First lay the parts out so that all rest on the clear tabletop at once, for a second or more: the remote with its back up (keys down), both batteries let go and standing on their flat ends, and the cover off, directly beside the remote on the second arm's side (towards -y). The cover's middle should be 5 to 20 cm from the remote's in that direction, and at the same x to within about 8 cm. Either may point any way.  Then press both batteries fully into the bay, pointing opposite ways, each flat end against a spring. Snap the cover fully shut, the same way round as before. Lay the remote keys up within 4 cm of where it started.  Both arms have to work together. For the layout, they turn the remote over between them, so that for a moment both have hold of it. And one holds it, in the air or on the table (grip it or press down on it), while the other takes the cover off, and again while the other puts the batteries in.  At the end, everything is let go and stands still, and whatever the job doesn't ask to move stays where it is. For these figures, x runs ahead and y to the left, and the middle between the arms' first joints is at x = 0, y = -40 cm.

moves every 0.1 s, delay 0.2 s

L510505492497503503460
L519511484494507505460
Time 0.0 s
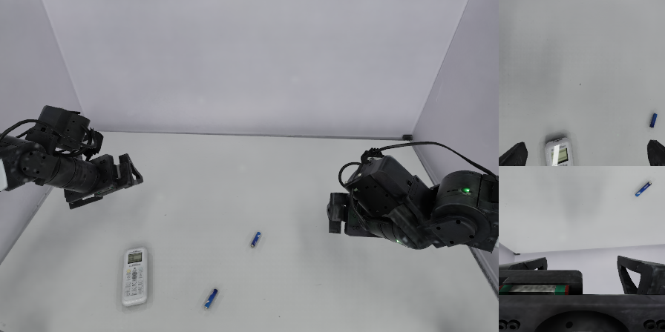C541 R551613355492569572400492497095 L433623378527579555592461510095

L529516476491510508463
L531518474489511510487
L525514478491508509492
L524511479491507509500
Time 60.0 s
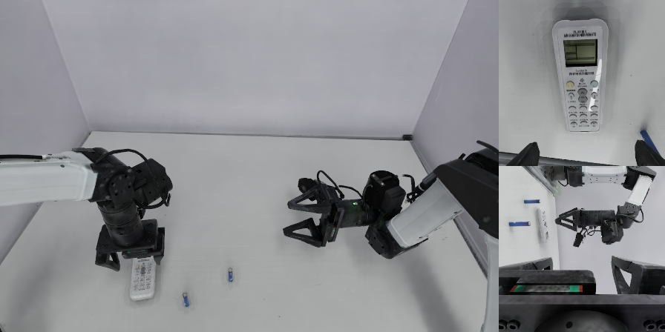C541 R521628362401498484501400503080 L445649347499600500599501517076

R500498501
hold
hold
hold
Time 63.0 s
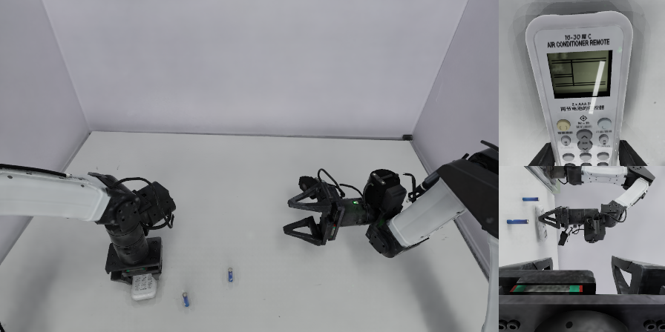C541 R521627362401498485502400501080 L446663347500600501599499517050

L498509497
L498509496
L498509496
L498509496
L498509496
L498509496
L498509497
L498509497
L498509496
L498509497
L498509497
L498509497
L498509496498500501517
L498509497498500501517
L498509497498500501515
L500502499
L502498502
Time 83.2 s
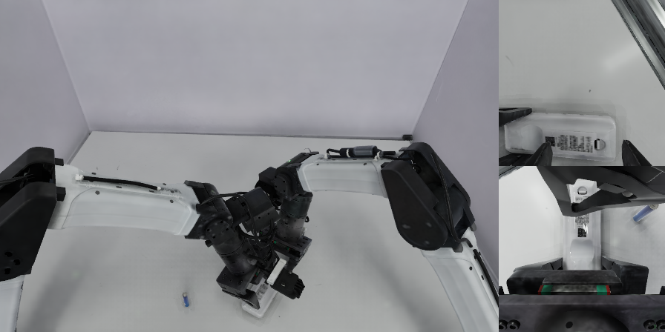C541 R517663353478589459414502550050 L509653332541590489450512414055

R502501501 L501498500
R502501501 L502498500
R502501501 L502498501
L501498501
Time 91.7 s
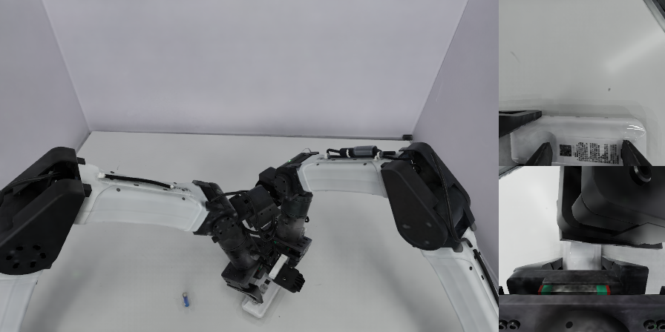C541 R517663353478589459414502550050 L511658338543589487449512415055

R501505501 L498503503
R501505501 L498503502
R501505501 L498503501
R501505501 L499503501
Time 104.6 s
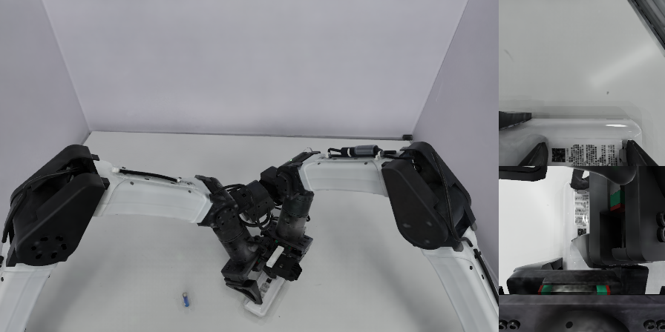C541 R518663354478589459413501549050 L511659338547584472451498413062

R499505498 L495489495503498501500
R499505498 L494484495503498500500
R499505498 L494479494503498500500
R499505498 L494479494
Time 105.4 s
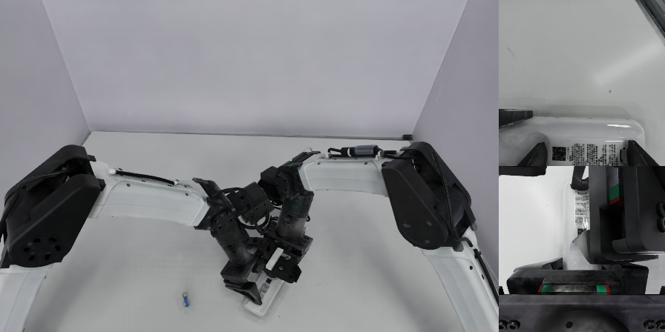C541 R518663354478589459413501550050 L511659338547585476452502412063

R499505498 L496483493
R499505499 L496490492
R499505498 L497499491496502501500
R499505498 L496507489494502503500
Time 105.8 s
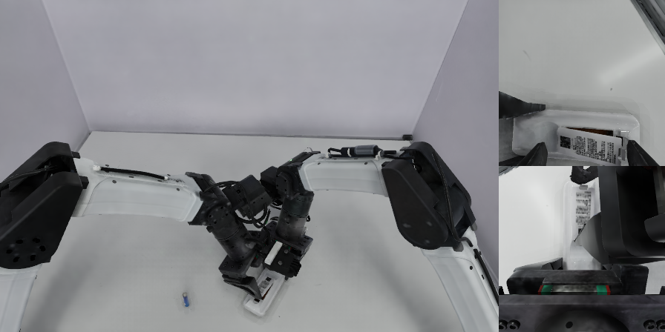C541 R518663354478589459414502550050 L511654340549585481454507411063

R499505498 L497509487494502503500
R499505498 L497509488494502503500
R499505498 L499508489495502502500
R499505498 L499507490495502502500
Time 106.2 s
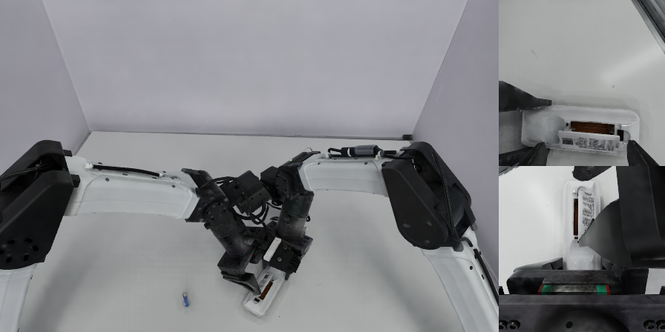C541 R518663354478589459414502550050 L510652340549585482455508411063

R499505498 L500507493496502501500
R499505498 L500506496497501501500
R499505498 L501503498
R499505498
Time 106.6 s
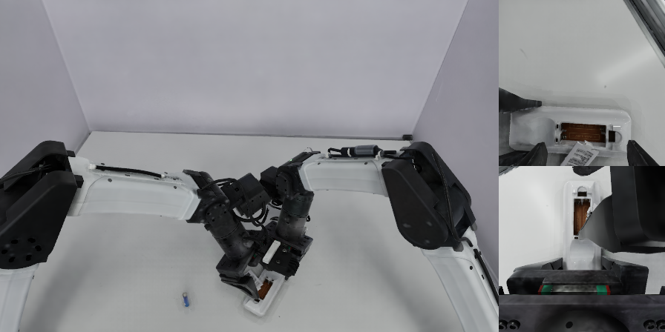C541 R518663354478589459414502550050 L509654338547585478454503411063

R499505498 L502497501
R499505498 L502497501
R499505498 L502497501
R499505498 L502498501
R499505498 L502498501
R499505498 L502498501
R499505498 L502498501
R499505498 L502498501
R499505498 L502491502500496499477
R499505498 L501485502499491499477
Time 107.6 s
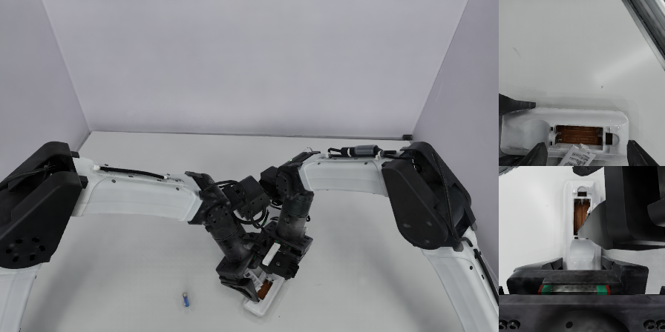C541 R518663354478589459414502550050 L509655338547585477453502412063

R499505498 L501484502497484500485
R499505498 L501484503496478500500
R499505498 L500484503497473499500
R499505498 L498486504497471500500
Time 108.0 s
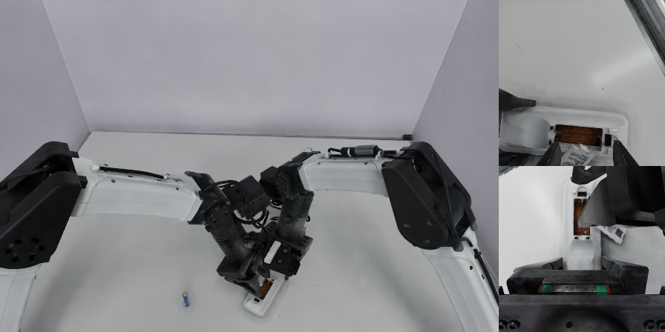C541 R518663354478589459414502550050 L510654338548585478460498408040

R499505498 L498489506497469500500
R499505498 L500489508497468500500
R499505498 L499491509496468500500
R499505498 L499490509496468500500
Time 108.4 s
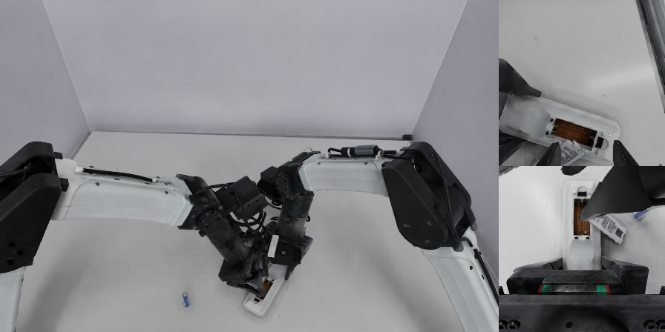C541 R518663354478589459414502550050 L510652337551585485483492402040

R499505498 L499489510497468499500
R499505498 L498489509497467499500
R499505498 L497489509497467500500
R499505498 L498489510497467500500
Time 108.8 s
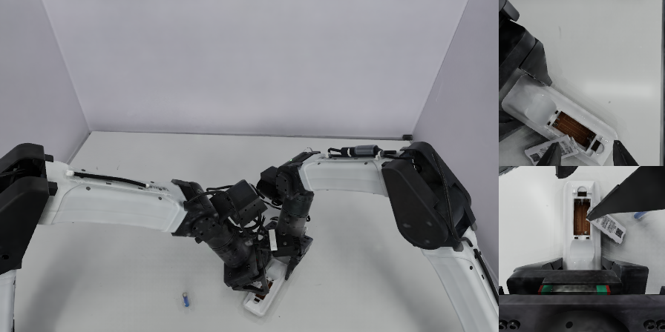C541 R518663354478589459414502550050 L510651338552585493510486402040

R499505498 L497489511497467500500
R499505498 L496490511498467500500
R499505498 L495490511498467499500
R499505498 L495490511498467499500
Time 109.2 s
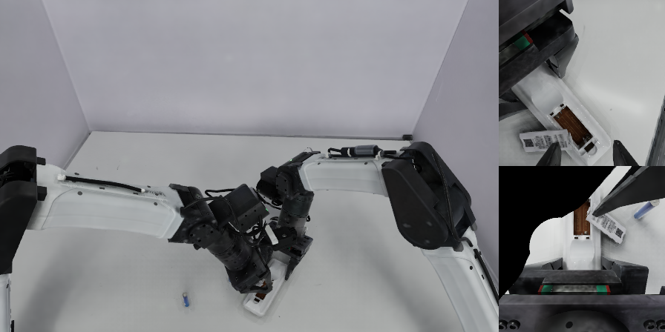C541 R518663354478589459414502550050 L511650338550586502537481409040

R499505498 L494492511498467499500
R499505498 L493493511498466500500
R499505498 L493494511497466500500
R499505498 L493494511497466500500
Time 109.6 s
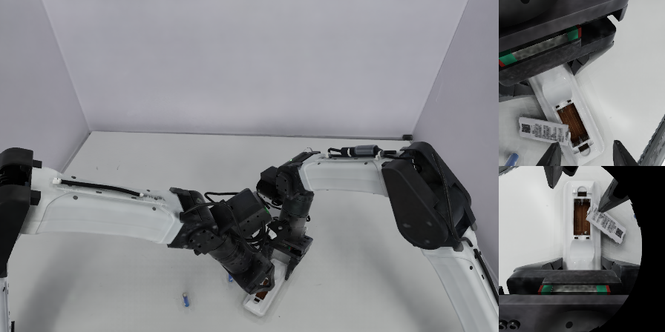C541 R518663354478589459414502550050 L511650339547588510560477424040

R499505498 L493494511497466501500
R499505498 L494494512498467501500
R499505498 L495495511498467501500
R499505498 L494500511497467502500
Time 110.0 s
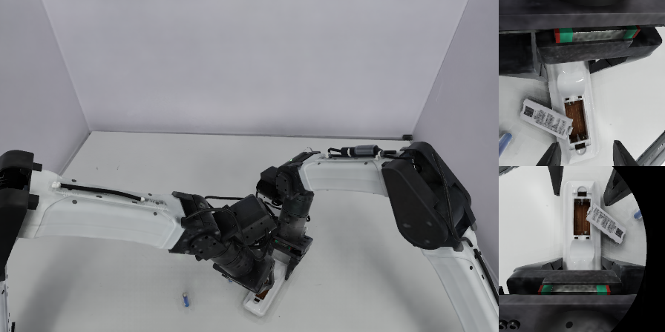C541 R518663354478589459414502550050 L510649340542589518579473445040

R499505498 L492505511497466504500
R499505498 L491509510496466505500
R499505498 L489510510496466505500
R499505498 L488509509496467505500
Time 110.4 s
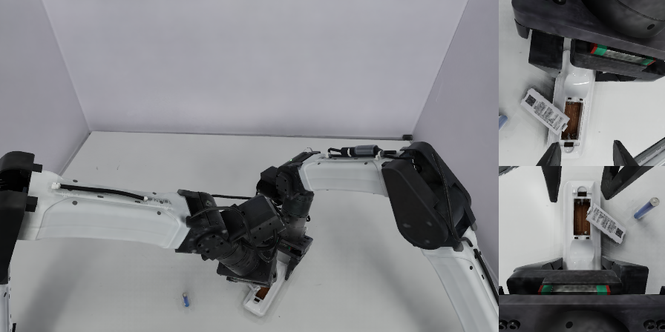C541 R518663354478589459414502550050 L511648341537590523591470470040

R499505498 L488507509497467505500
R499505498 L489506509497467505500
R499505499 L488507508497467506500
R499505498 L487508508497467506500
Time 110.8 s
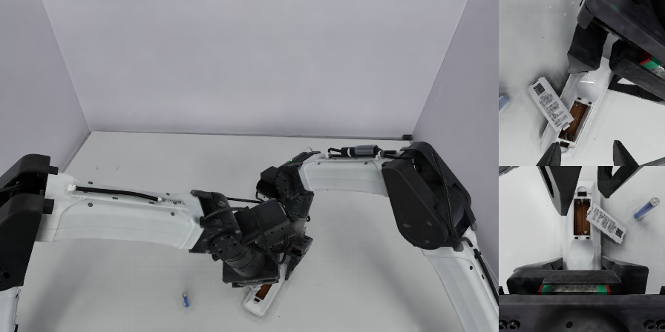C541 R518663354478589459414502550050 L510649342529592525596470498040

R499505498 L486509508497467507500
R499505498 L485509508497467507500
R499505498 L485508508497467507500
R499505499 L483508509497467507500
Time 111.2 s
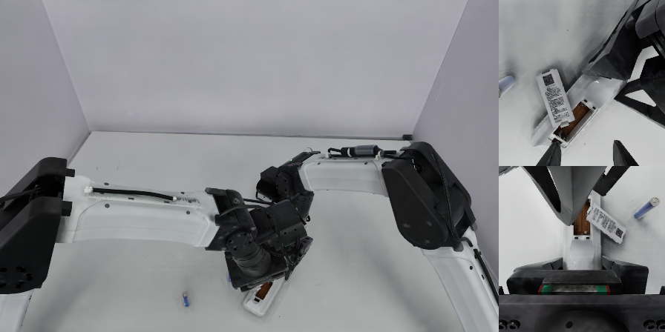C541 R518663354478589459414502550050 L510650343520595525592473527040

R499505498 L483507508499476507500
R499505498 L483506508501484507500
R499505498 L484505507503491506500
R499505498 L486504508504494506500
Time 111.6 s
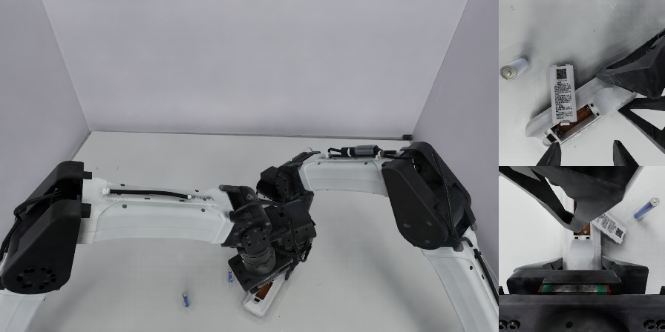C541 R518663354478589459414502550050 L509651343513596523583477551040

R499505498 L488503509504496505500
R499505498 L488503509505496505500
R499505498 L490503508504497505500
R499505498 L492503505503499504500
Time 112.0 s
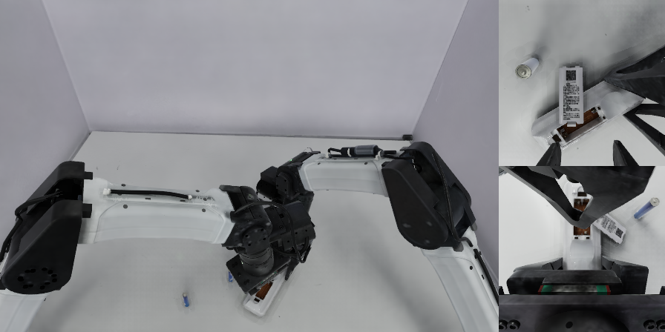C541 R518663354478589459414502550050 L508652343510597523581478555040

R499505499 L494504503502500503500
R499505498 L497503502
R499505498 L499502500
R499505498 L499503499
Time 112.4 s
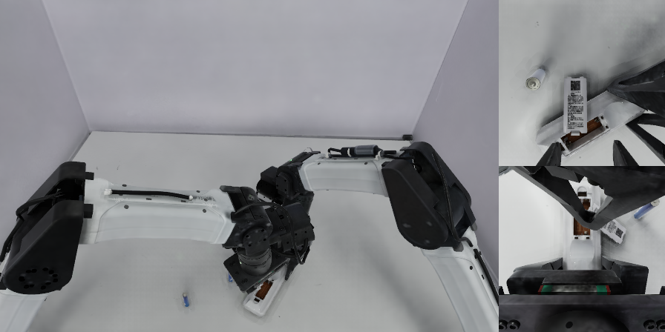C541 R518663354478589459414502550050 L506652344507596527580479556040

R499505498 L499503499
R499505498 L499503499
R499505498 L500502499
R499505498
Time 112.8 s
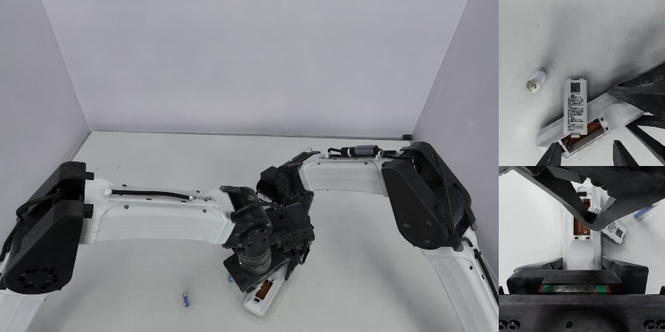C541 R518663354478589459414502550050 L506652345506596527581479555040

R499505499
R499505498
R499505498 L499507504503503506494
R499505498 L496513509506506513494
R499505498 L494518514509508518500
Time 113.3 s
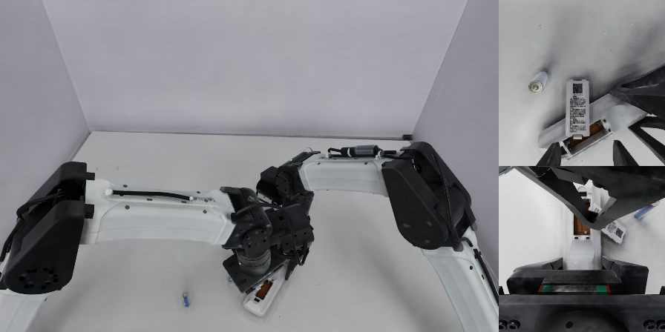C541 R518663354478589459414502550050 L505652345506596527581480555040

R499505498 L492515517511508520500
R499505498 L492506515510507516500
R499505498 L494496509508505510500
R499505498 L497490505505504505500
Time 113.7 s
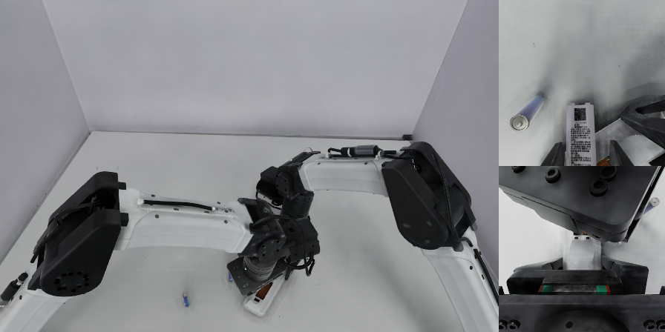C541 R518663354478589459414502550050 L504661348493594532586489551035

R499505498 L499492504503503502500
R499505498 L499496505503502501500
R499505498 L500498505
R499505498 L500500505
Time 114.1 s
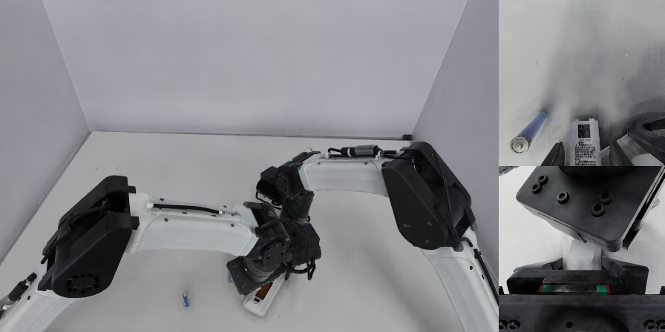C541 R518663354478589459414502550050 L502662350488593536587493548035

R499505498 L499503504
R499505498 L499505503
R499505498 L499507502
R499505498 L500508503
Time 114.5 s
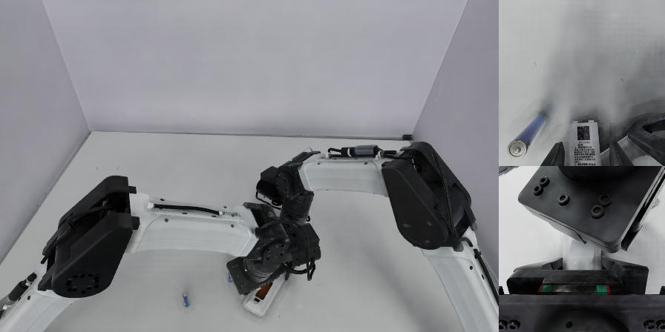C541 R518663354478589459414502550050 L502662350488592536588493547035

R499505498 L500507503
R499505498 L501505502
R499505498 L501504501
R499505498 L502504500
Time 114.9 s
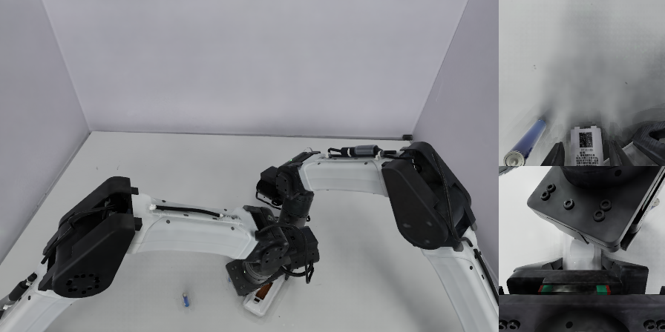C541 R518663354478589459414502550050 L501664351487592538588493547035

R499505498 L502504500
R499505498 L502503500
R499505498 L502503500
R499505498 L502503500
R499505498 L502503499
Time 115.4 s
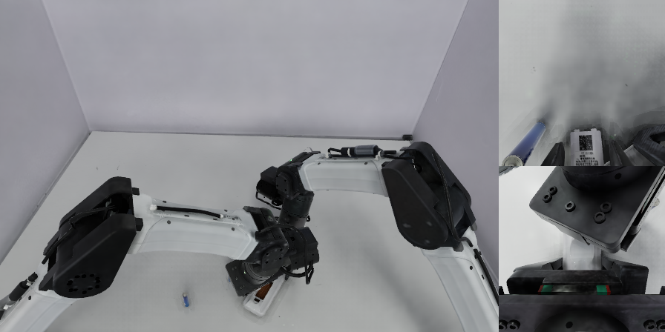C541 R518663354478589459414502550050 L501664351487591538588493547035

R499505498 L502503499
R499505498 L502502499
R499505498 L502502499
R499505498 L502502498
R499505498 L502502498
R499505498 L501501499
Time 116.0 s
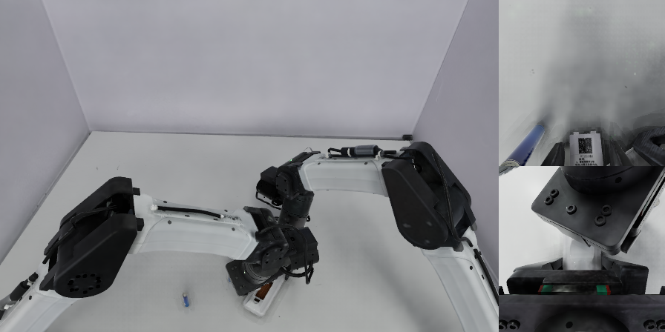C541 R518663354478589459414502550050 L501664352487591539588493547035

R499505498
R499505498
R499505498 L502502496500500498500
R499505498 L503503494501500496500
R499505498 L504503493501501495500
R499505498 L504501492500501495500
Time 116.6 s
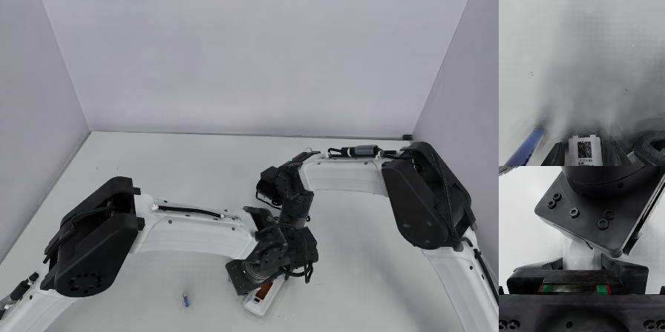C541 R518663354478589459414502550050 L501665352487591539588493547035

R499505498 L505502493499500497500
R499505498 L504502493
R499505499 L504502492
R499505498 L504502493
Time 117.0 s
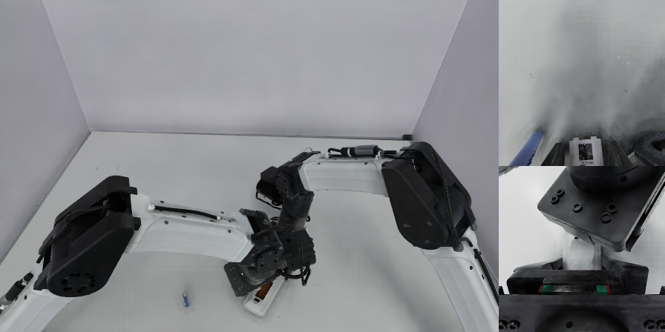C541 R518663354478589459414502550050 L501665352489590541588490546035

R499505498 L504502493
R499505498 L504502493
R499505498 L504502492
R499505498 L504502492
R499505498 L504502493
R499505498 L504502493
R499505498 L504502493
R499505498 L504502493
R499505498 L504502493498500498482
R499505498 L504502492498500498482
R499505498 L505501493499500497488
R499505498 L504500494499499497494
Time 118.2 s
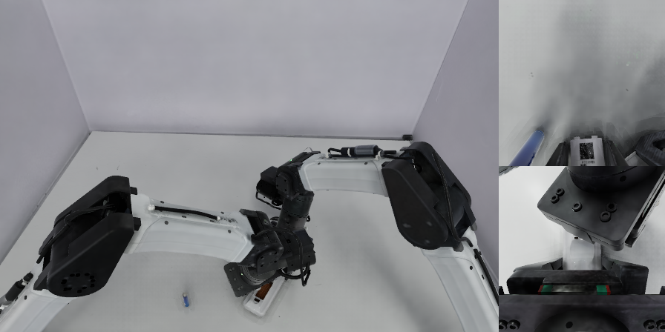C541 R518663354478589459414502550050 L501665352489591541588490546027

R499505498 L504500494499499497494
R499505498 L504500494499499497494
R499505498 L504500494499499497504
R499505498 L504500494
R499505499 L504500494
R499505498 L504500494
R499505498 L504500494
R499505498 L504501494
R499505499 L504500494
R499505498 L504500494
R499505498 L504500494
R499505498 L504500494
R499505498 L504500494499499497500
R499505498 L504500494
R499505498 L504500494
R499505498 L503495497499499497500
R499505498 L502490500499499497500
R499505498 L503481497499499497500
R499505498 L505472495499499497500
R499505498 L507462491499501498500
R499505498 L510453487500504498500
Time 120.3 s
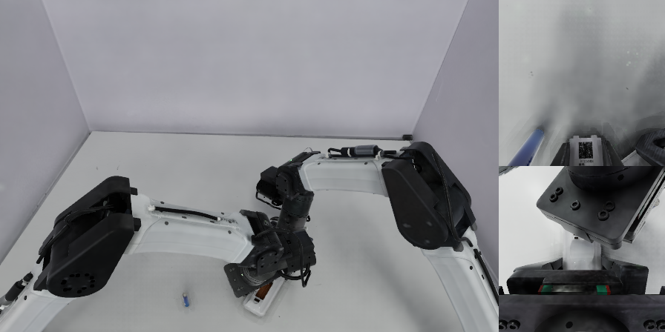C541 R518663354478589459414502550050 L501665352489591541589490545024

R499505498 L511454483504511499500
R499505499 L509459481507517501500
R499505499 L508462481509522502500
R499505499 L511463480509525501500
